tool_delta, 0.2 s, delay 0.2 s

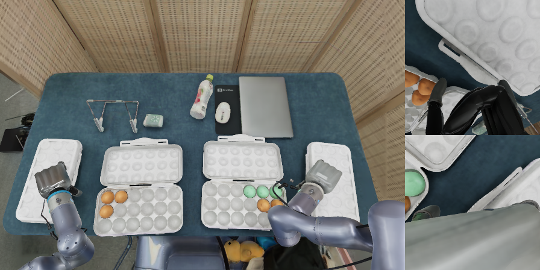R 384 764 135, 2 99 12, 76 -9 64, 92, tips 3 71 140, 1 152 148, -17 76 98, -26 86 79, -42 85 69. L -446 766 125, 14 97 21, -64 -8 76, 92, tips 19 72 139, 31 154 148, 33 79 88, 40 87 67, 56 85 58. Camera 858, 1 93 36, 100 -1 0

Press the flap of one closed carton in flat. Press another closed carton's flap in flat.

R487479495525482484506 L509481491526517511506t500500500i500500500
